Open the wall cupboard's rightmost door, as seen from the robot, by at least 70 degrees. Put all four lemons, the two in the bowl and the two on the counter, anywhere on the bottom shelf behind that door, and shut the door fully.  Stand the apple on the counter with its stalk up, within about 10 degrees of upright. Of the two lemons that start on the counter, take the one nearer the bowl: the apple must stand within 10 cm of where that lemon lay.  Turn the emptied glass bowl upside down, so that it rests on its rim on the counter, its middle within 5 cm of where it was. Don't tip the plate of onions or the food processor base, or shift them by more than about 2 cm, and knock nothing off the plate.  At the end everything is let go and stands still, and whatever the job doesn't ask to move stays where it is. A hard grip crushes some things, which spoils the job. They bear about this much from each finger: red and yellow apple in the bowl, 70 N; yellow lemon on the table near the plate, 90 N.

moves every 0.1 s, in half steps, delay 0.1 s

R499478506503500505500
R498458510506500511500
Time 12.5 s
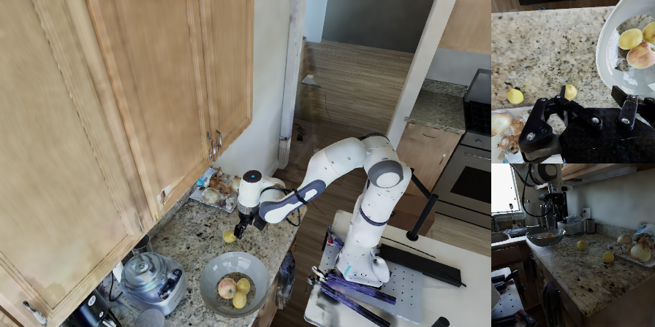C540 R499771457491600504449499414087e613656445

R497414520511498520494
R497374530518498529494
R502340541523498536490
R507320548526498541495
R512314551528498543491
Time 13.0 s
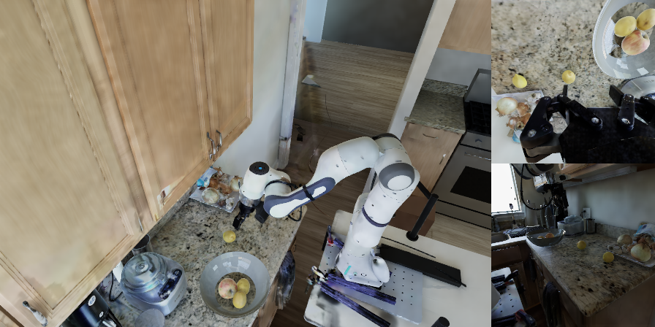C540 R495755460478597510449498414078e623656441

R516316553529496545495
R516320553530496543491
R516324555530496543495
R514326555530496541490
R512326554530496541494
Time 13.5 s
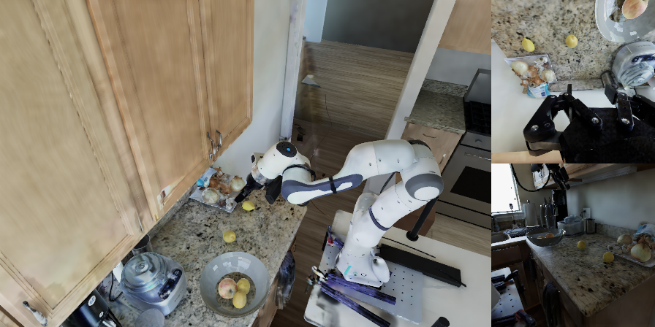C540 R494716468450583525451496413066e644659433

R510326554530496541490
R506322554530496541495
R504320553530498541491
R500316553530498541495
R498328550529498537492
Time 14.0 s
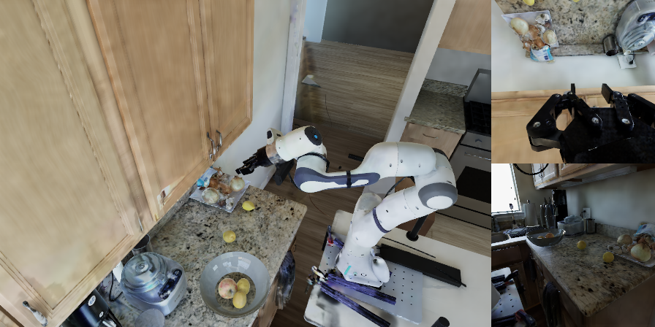C540 R495687474431564534452496412053e653663429

R497340546527498533500
R496374540522498526495
R497400534519498519500
R496436526514500512500
R497462518511500506500
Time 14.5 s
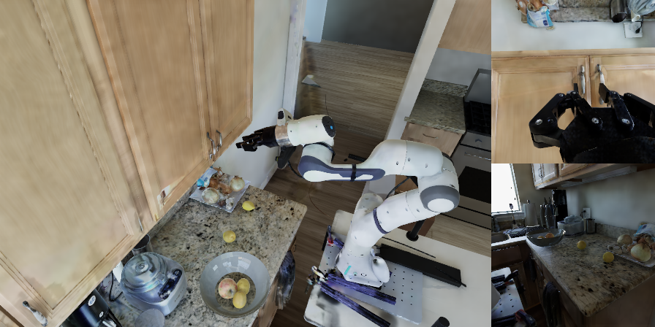C540 R495663480420545540454497411045e656664427

R498478514508500501500
R498484512508500501500
R498484512508500501500
R498484512508500501500
R498488512
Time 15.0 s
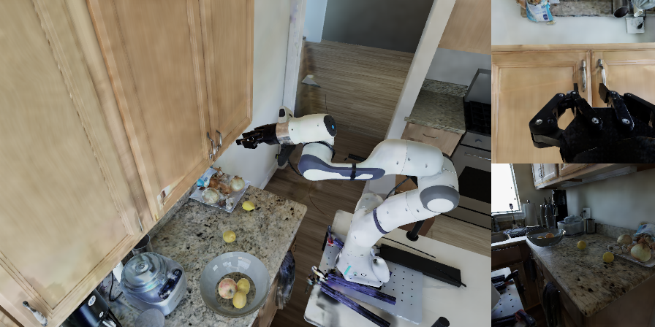C540 R495661481419543541454498411045e655664426

R499492508
R497496504
R496498501
hold
hold
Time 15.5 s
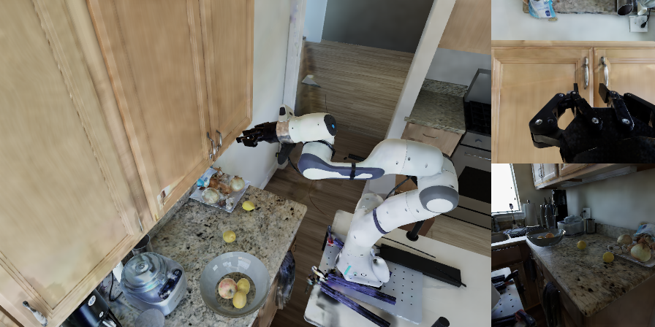C540 R495659482419542542454500411045e655664426

hold
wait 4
R483510505
R464518512498498500500
R436532522
R414540531498496500500
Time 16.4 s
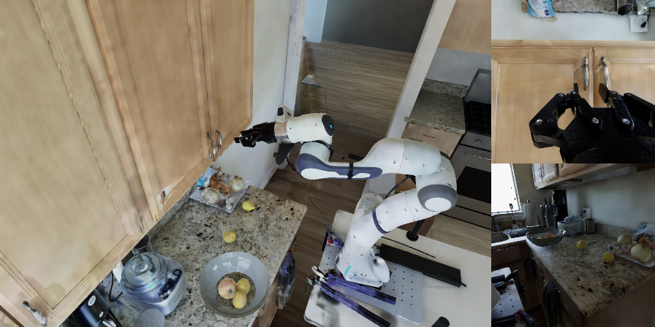C540 R492660483419542541454500411045e652663427

R410542534
R412540535
R431528528
R448518520
R470504507
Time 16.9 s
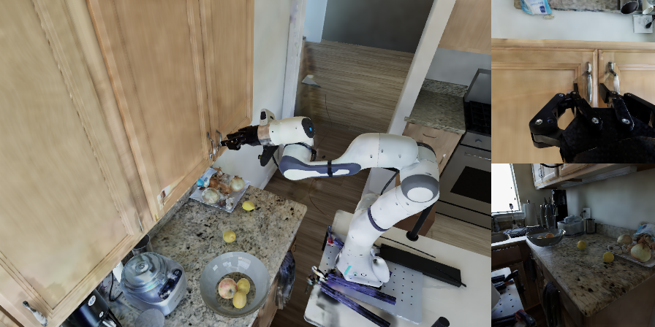C540 R479668489419542540456501410045e640658432

R484498499
R495494495
R499494494
R501498494498502502460
R501500494498502502460
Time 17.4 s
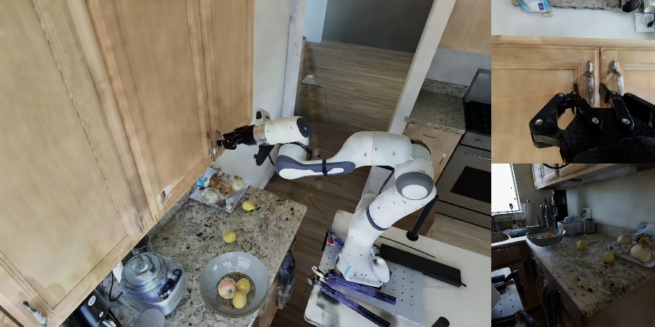C540 R476668490418542540457501410044e637657433

R501500496498502500460
R502500498498502500467
R502500500500502500477
R504500503500502500487
R504500503500502500487
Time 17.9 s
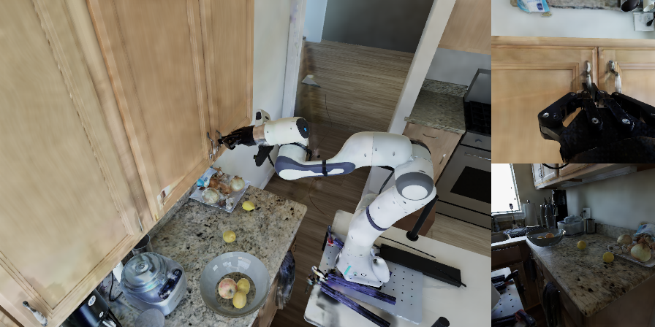C540 R475668490418542540456500410013e637657433

R504500503500502500487
R504500503
R504500503
R504500503
R504500503
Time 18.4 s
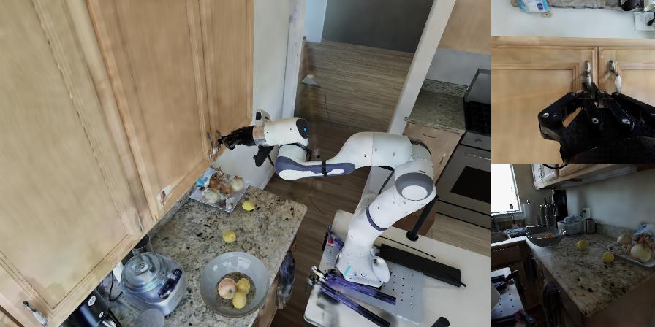C540 R475668490419542540456500410013e638658434

R525500494500492500490
R547500487500484500490
R589500474500468500490
R627500463500454500490
R662500463500444500490
R685500467500438502490
R697500481500436502490
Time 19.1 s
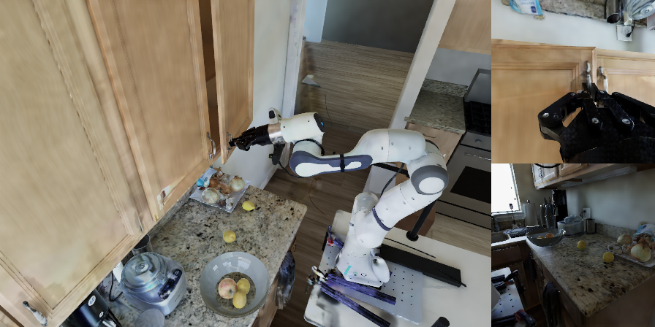C540 R489668485413543524473500404013e654662443

R704500492499434504490
R701500509499434506490
R697500525497432508490
R686498541496432510490
R676498552496434510490
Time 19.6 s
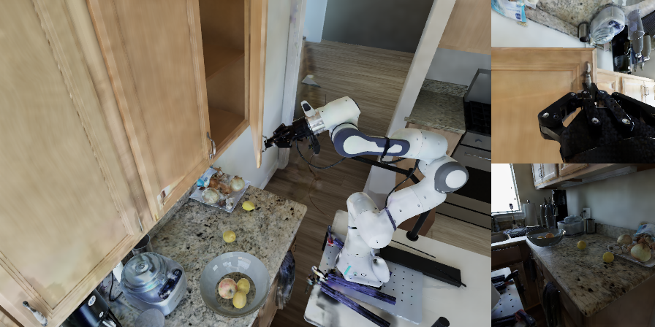C540 R523669483412546491511500401013e685685464

R662498566496434510490
R648500574496432510490
R631500581497430508490
R618500585497428506490e471536597
R605500593497426506490e449506603
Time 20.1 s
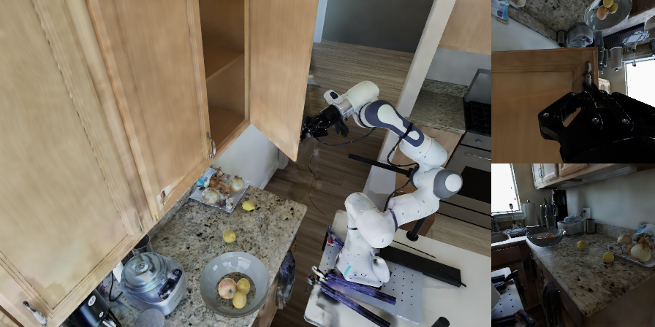C540 R557668497419544460544500410013e696710479

R596500596497426504490
R582500598500426502490
R574500599500428500490
R552502579502436500490
R535502558502444500490
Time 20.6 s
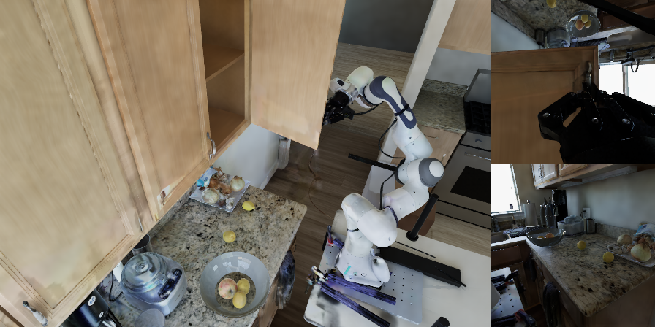C540 R578668518436541435571499430013e687714495

R512502526504458499490e429452550
R498502502506470499490e452454525
R490502486506476499490
R485502479506480499490
R485502477504480501490
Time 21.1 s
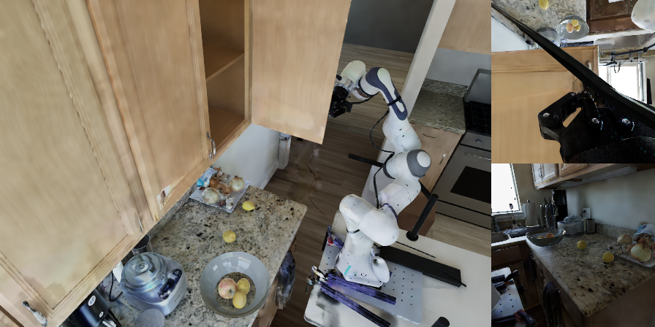C540 R583668526445541427580498439012e678712504

R485502477504480501490
R485502479502482502490
R487502482502486502490
R489502490500490502490
R494502497499494504490
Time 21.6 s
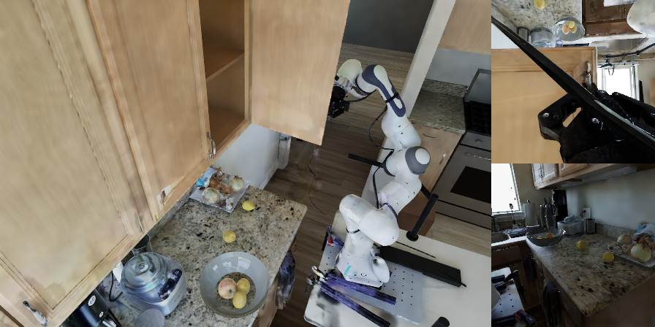C540 R581668524451543424583499445013e677708504

R496502501
R498502502
R498502502
R498502502
R498502502
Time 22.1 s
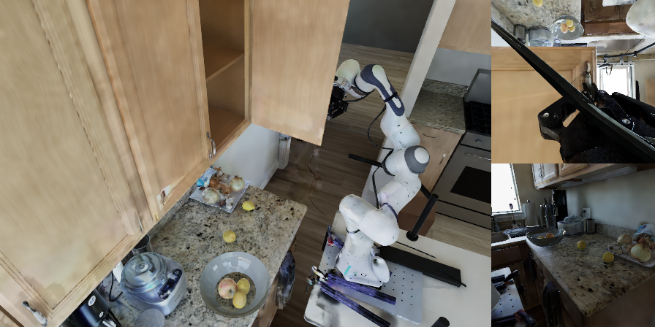C540 R581668523452542423585499447013e676707504

R498502502500502500537
R498502502500502500537
R498502502500502500536
R495500503500502500527
R496498501500502500518
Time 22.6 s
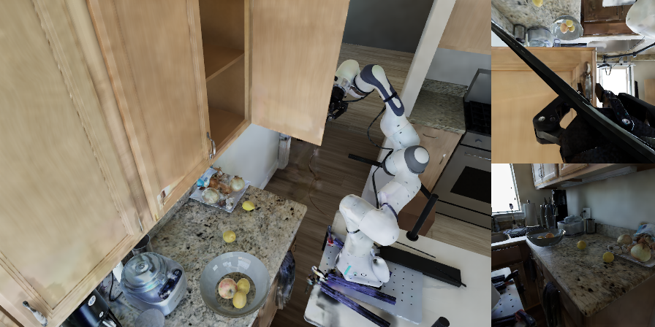C540 R581669523453542423585500448036e676707504

R498498502500504500508
hold
hold
hold
hold
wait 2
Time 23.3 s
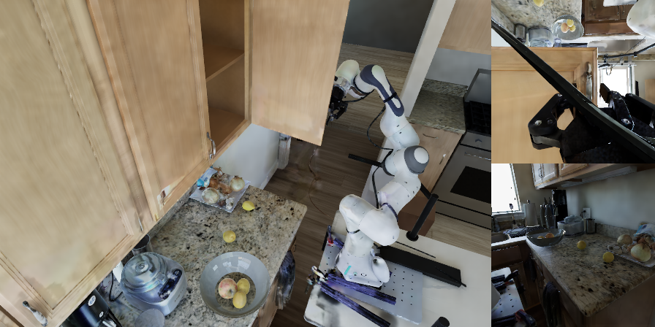C540 R581669524452542423585500447049e676708505

hold
R512492516
R523482534
R557482537506512491500
R588482534513524482500
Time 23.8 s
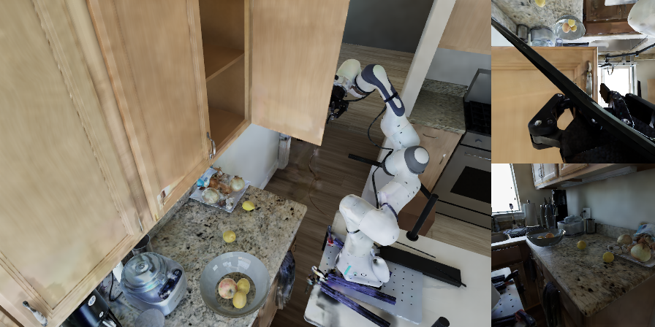C540 R582668525450542424584500445049e677707503

R608500497523540471509
R617518462530552462509
R616538431533562455513
R609554414534566451505
R577570409530568450509
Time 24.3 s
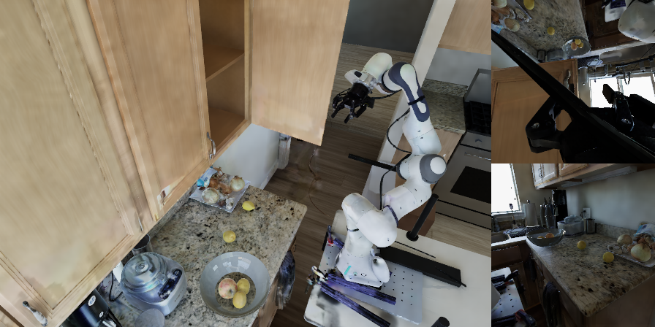C540 R601667522440559446566497425061e688705488

R549580410528568454505
R492594412521566457509
R451606411514566462500
R404614416507560469506
R377618422502554474500e496500370
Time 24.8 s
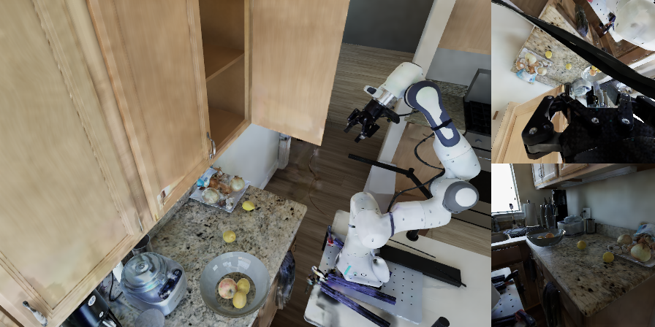C540 R606679505445582483526498403074e699704452

R362618428499550480505e485488390
R357614429497548481500
R358606427495548483505
R358600427493548483500
R357598429493550483505
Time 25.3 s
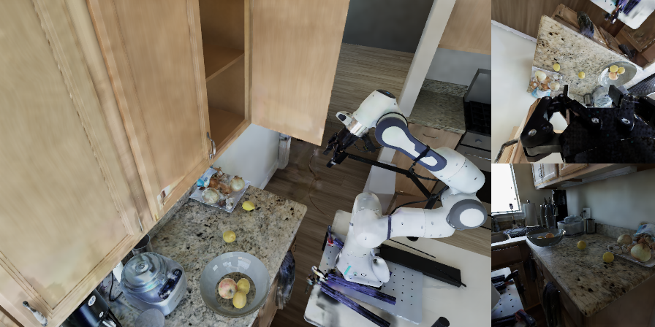C540 R581699490455589502494499400080e697701434

R357596431493550481500
R357600447493548481505
R354604461491546480500
R360612500489536480500
R367620532489528482500
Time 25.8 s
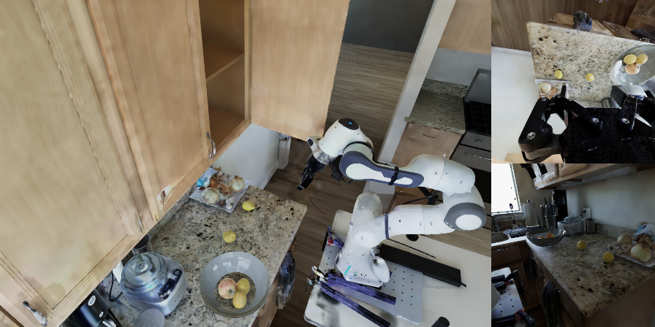C540 R555719479466593515465502406086e685687427

R380624570486518484500
R392624594486510486500
R402624610488506488500
R406622621488502488500
R407618629490498488500
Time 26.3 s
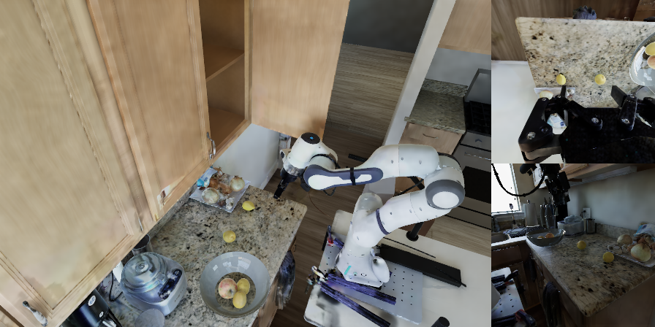C540 R536743490475596514455501411086e661666432

R406616635492496489500
R403616641494496489500
R401620642494496489500
R399624642494496489500
R395628639492496489500
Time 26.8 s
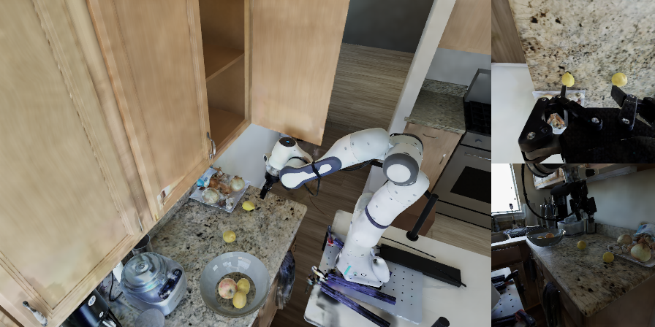C540 R523765512479597511456501410086e630656448

R402630622493496491500
R409634605495496493500
R425614575497496495500
R443594552
R460554534
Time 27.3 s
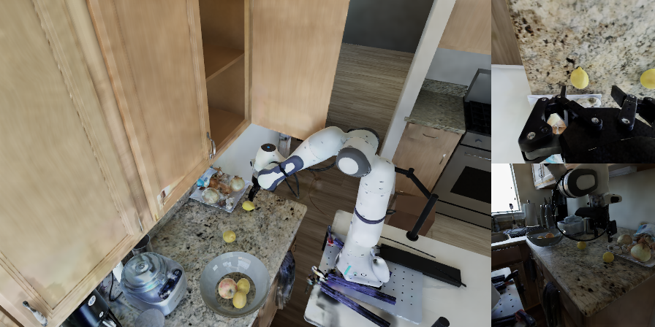C540 R511788528484598508457501410086e600660462

R470522524
R475500514
R478490511
R482490509
R485492508
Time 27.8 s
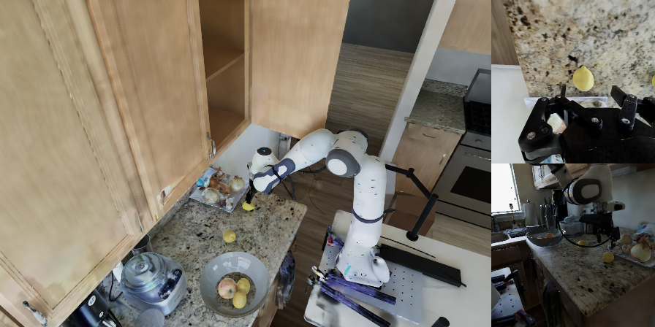C540 R508794531485598508457501410086e593664465

R487496506
R493500505
R498504502
R502504500
hold
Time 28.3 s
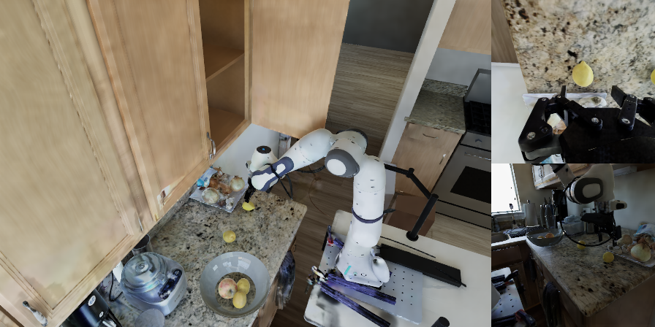C540 R506793532483598508458500409086e593664466

hold
hold
hold
hold
R498520502
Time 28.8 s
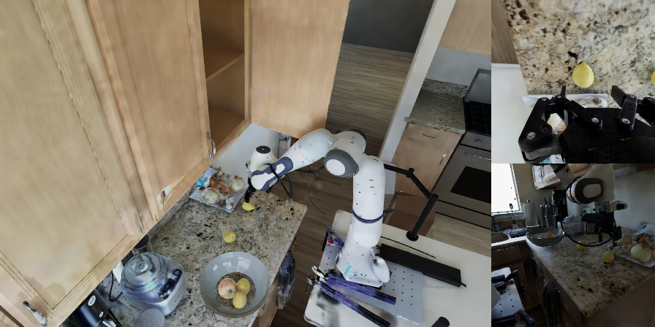C540 R506793532484598507458500409086e592665466

R497542504
R493572507
R486594510
R480600513
R476598512
R478578513
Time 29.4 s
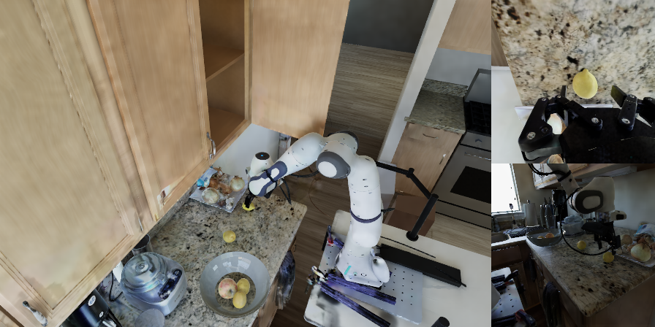C540 R507806532485599506458499409086e585669469

R479558515
R484532514
R488514512
R490504511
R491500507
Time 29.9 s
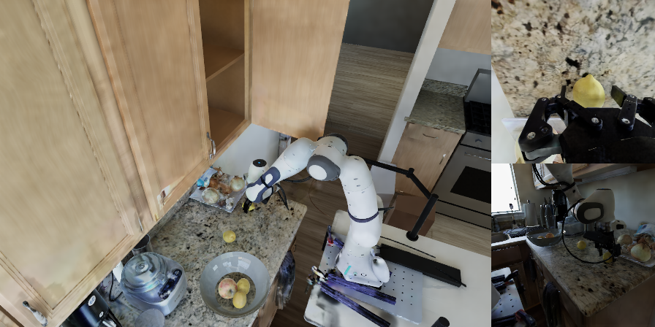C540 R505815533486599506458500409086e578674472

R493500505
R493500505
R495502503502500502460
R500502502500500502460
R500502500500500500460
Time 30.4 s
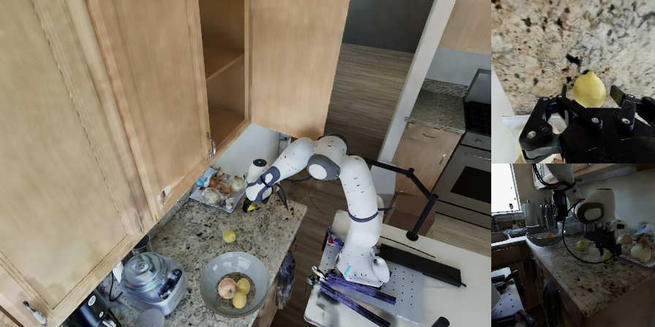C540 R504815533484599507458500409078e579674472

R500502500500500500460
R500500500500500500460
R500500500500500500460
R500500500500500500460
R500500500500500500460
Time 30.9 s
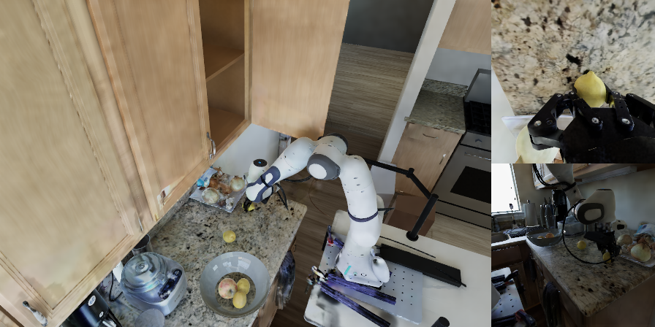C540 R504815534484599507458500409051e579674473

R500500500500500500460
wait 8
R502478498
R504456499
R509412493502500500490
R516372486502502502490
R531338468503502505490
